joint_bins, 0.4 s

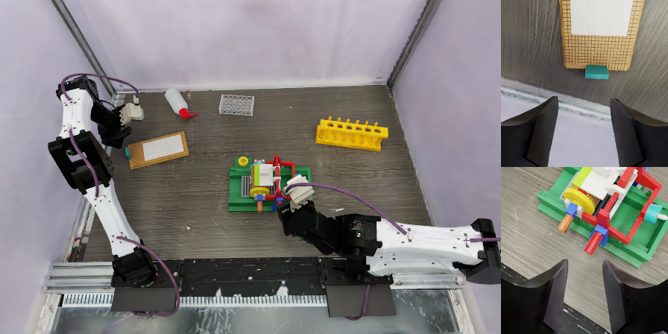R joints 79 43 34 -32 41 30, 136 -107 165, 74 45 -51, 51 -86 -1, 40. L joints 20 132 124 -79 18 93, 440 446 106, 15 -27 -95, -96 -29 -7, 60. Camera -171 -29 950, 50 2 -87, -1 -100 -3

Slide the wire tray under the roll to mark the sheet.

127 128 129 129 127 129 118 128 131 132 125 129 129 175
